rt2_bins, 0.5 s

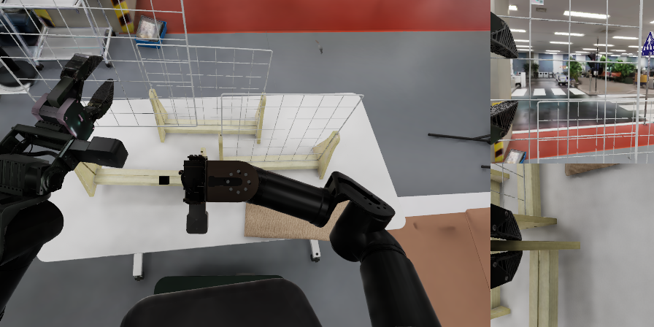R 462 54 126, 43 0 -90, 1 100 0, 12. L 553 241 449, 97 -23 -11, -11 0 -99, 53. Camera 135 -5 866, 44 -8 -89, -3 -100 7

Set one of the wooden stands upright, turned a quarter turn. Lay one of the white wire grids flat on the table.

0 90 112 138 127 127 123 255 127 129 133 126 138 130 175
